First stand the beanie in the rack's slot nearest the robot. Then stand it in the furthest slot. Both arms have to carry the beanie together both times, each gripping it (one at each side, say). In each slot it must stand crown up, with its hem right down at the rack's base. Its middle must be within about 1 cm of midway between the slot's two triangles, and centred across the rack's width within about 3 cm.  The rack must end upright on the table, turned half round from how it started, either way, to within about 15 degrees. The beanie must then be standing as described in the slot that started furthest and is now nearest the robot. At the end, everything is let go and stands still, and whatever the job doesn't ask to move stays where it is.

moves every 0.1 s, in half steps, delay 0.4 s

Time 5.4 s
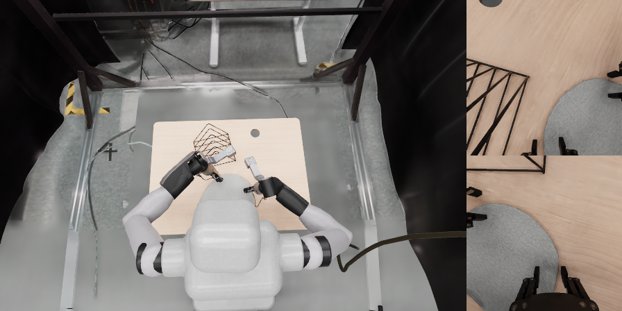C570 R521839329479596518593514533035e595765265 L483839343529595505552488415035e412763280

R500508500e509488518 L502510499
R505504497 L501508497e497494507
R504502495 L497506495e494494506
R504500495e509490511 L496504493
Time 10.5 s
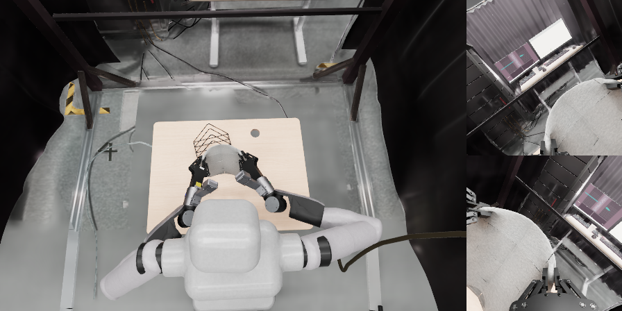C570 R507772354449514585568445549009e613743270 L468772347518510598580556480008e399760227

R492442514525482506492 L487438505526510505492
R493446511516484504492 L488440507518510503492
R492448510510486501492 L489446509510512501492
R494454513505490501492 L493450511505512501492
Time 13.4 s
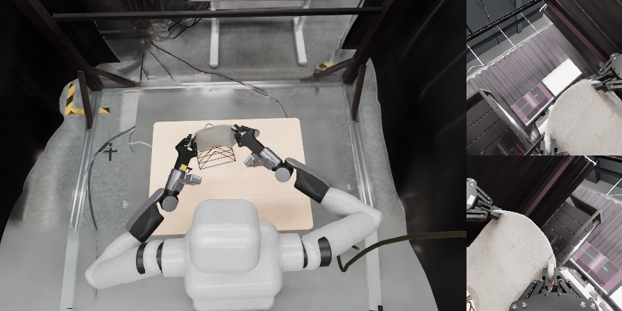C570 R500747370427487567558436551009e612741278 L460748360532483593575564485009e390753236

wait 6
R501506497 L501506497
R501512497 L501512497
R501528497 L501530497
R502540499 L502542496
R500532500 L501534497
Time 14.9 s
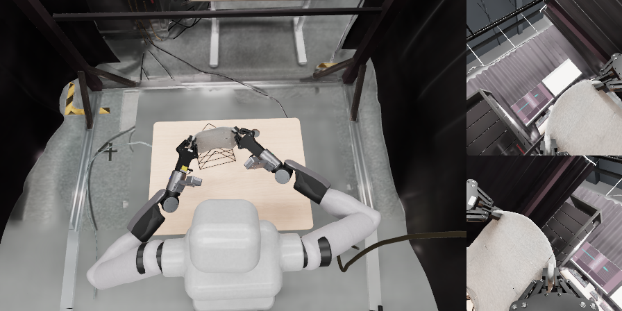C570 R500751369427486567558436550009e611742278 L460752360532482593576564486009e391755236

R500516500 L502516499
R498514501 L502514499
R498516501 L502514499
R500520500 L501518497
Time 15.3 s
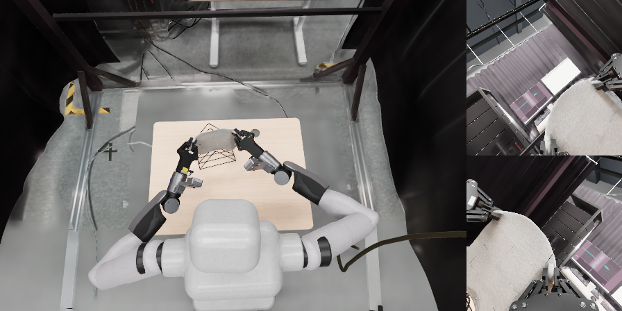C570 R500755369427486567558436550009e610743278 L460756360532483593576564486009e392756235

R500518500 L501516497
R500516500 L502516499
R500510500 L502510499
R500508500 L502506499
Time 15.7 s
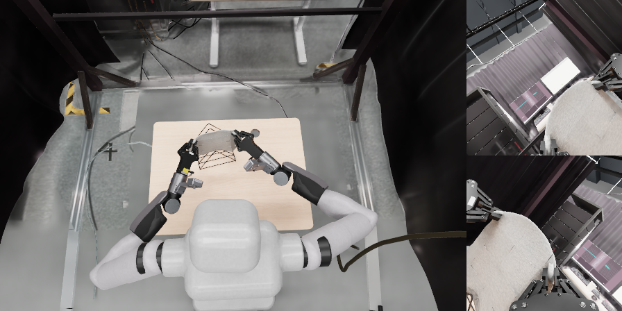C570 R500758369427486567558436550009e609744278 L460758360532483593576564486009e392756235

R500504500
R500504500
R500504500
R500504500
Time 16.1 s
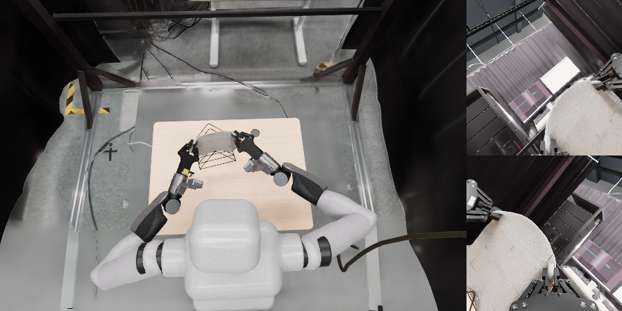C570 R500759369427486567558436550009e609745278 L460760360532483593576564485009e393757235

R500504500
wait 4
R499506503500496500492 L500506500
R500512504498492501492 L500510500
R502520508500490500492 L500522500499502498492
R502528511500488500492 L500530500499504498492
R500540512500488500492 L498542501
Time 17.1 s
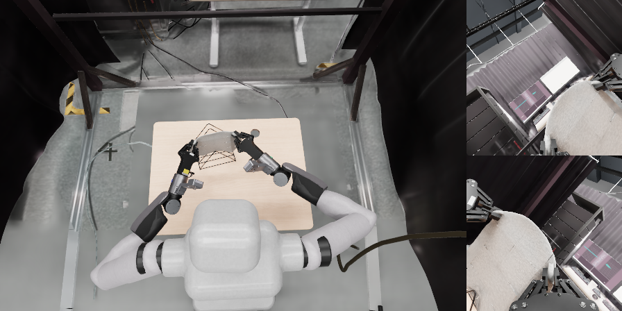C570 R500760369426487566558436551009e609745278 L461761359532483593576564485009e393757235

R500546512500488500492 L498550501500504500492
R500556507499492498492 L500558500
R501558506 L498562501
R500560500500504500492 L500564500497496499492
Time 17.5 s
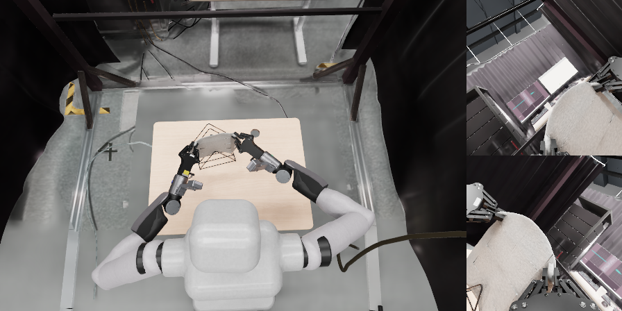C570 R500766370421486560553437556009e607747280 L461766359534483593576563484009e394758235

R501560497498506501492 L500560500497494499492
R500542496 L502538499
R501532497497504499492e487520487 L501532497498494501492
R501528497499506498492e487522487 L499530498500492500492
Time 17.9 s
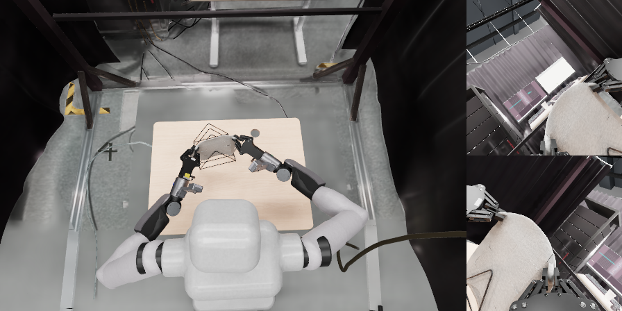C570 R500777371419487558551436557009e603750281 L460778359534483592576563484009e397761236

R501532497499508498492 L502534496497494499492
R502520499 L501522497
R502516499498504501492 L499516498500496500492
R503514501 L499516498
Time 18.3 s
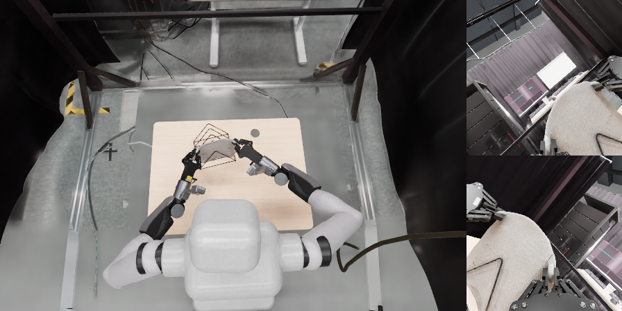C570 R500785370421488560553437557009e600754280 L460785359530484594576563486009e401764236

R500516500500504500492 L503516498497496499492
R500514500 L502512499
R499514498500504500492 L501512497500496500492
R501512497497504499492 L501514497
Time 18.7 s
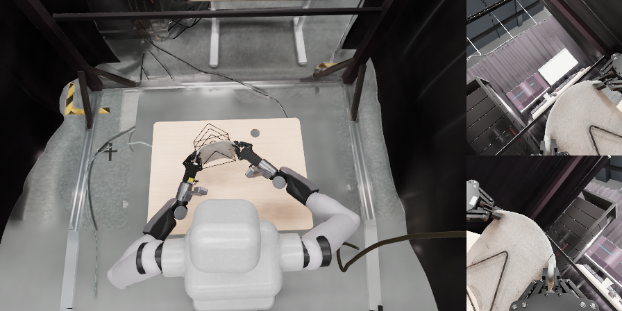C570 R500789370423488563555437555009e599757279 L461789358528484595577563488009e403766236

R501512497497504499492 L501514497498496501492
R501506497 L499508498
L499504498
hold
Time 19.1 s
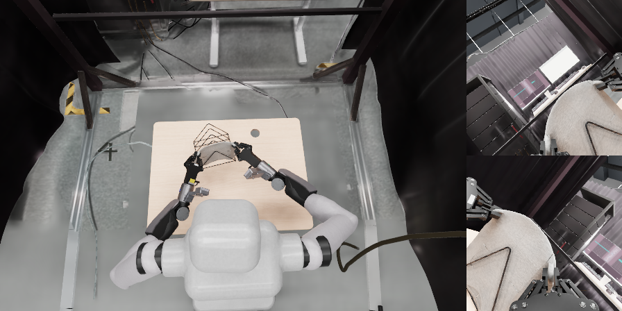C570 R500791370425488565556437554009e598758278 L461791358526484595577563490009e405767236

hold
hold
hold
hold
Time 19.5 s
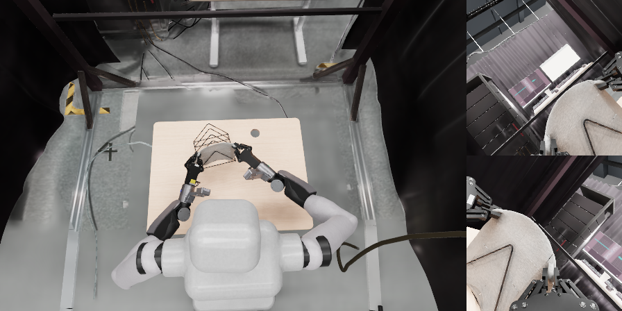C570 R500792369425489566556437554009e598758278 L461793358524485596577563490009e406767235

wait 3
L501504502
R500504500 L503506501499502498492
R500506500 L503504501
R502506499 L500504500
hold
hold
R499498498501502502514 L501498502502500499514
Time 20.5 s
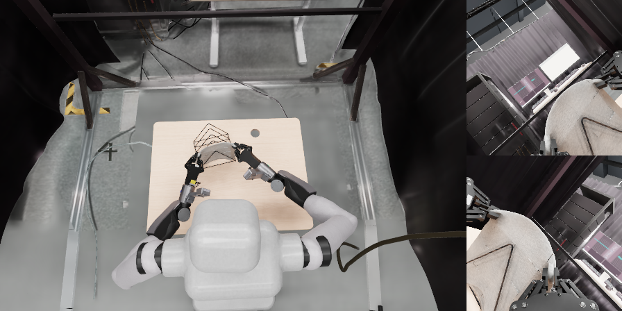C570 R500793369426489566556437553009e597758278 L461794358525486596577563490009e406768235

R501500497501502502505 L502498499502500499505
R503502493 L500500493
R509500492 L497502488
R513498487 L496502481
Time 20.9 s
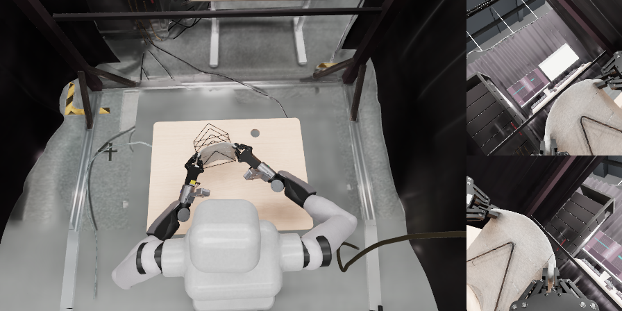C570 R501793369426489566557437553010e597759277 L461794358525485596577563490010e406768235

R515496486 L495500480
R513496487 L496498481
R515488486 L495492480
R518480483 L493484476
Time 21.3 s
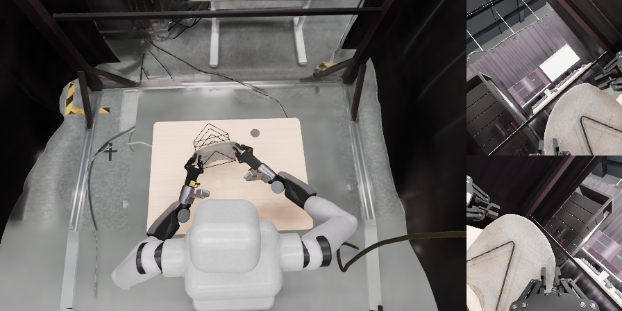C570 R502794368426489566557437553014e598758276 L460794356525485596577563490013e406767234

R513486490 L493490485
R505496497 L495496496
L496498500
L496500500
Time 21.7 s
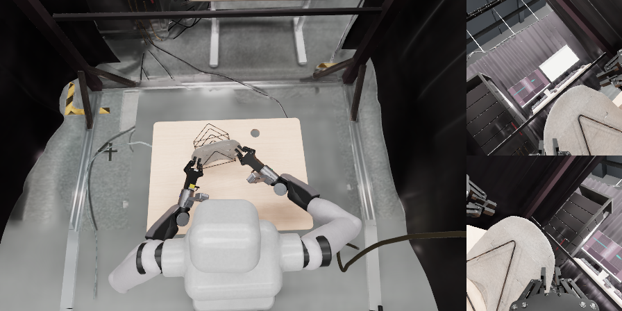C570 R505792365426488566557437553014e601757275 L460793352525485596577562489013e404766232

hold
hold
hold
hold
hold
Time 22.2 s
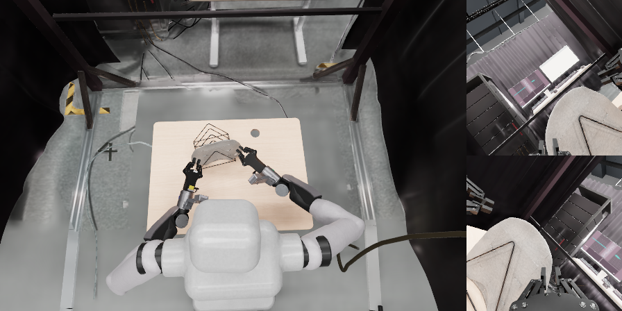C570 R505791365426488566557437553014e602756274 L460792351525485596577562489013e403765231

hold
R493504511496506498506 L500506516494498501507
R486510523492512495506 L501512529489496502507
R477510523493514497510 L502508538488496500511
R478508522493514497507 L503508536487496498507
R485504514495508499505 L502502522493496500500
R488500512 L502496520
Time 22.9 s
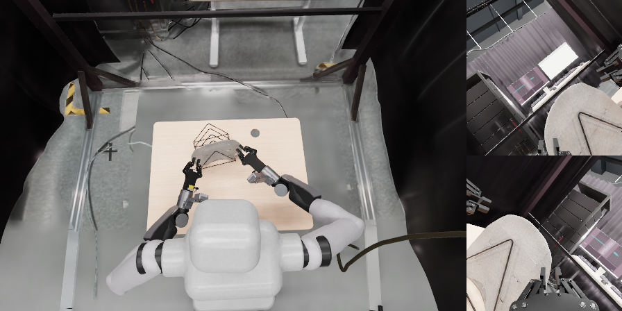C570 R505793367429492570558437552018e601756274 L459794354524490597577563488019e404765232

R491500517 L501498521
R495500515 L500498516
R497500514 L501498513
R495502515 L501500513
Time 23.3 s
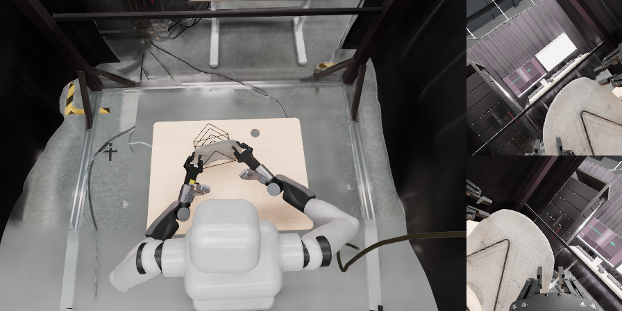C570 R502794370434495575561438550025e599758275 L459796358522495597577562486025e405766234

R496500512 L499500514
R496498512 L500498512
R497498511 L500498512
R496498509501500502474 L502498511500500500475
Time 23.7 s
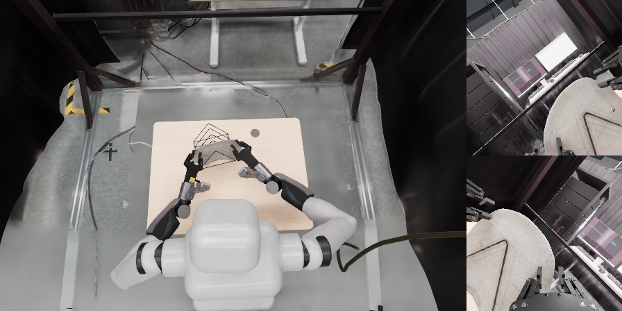C570 R500795373434496575560438550025e597759276 L459796361522495598577562486025e406767236

R496498509500500500474 L502498511500500500475
R498500508502500499485 L501498509501500497485
R500498507502500499492 L501498506501500497492
R499500505500500500492 L500498504500500500492
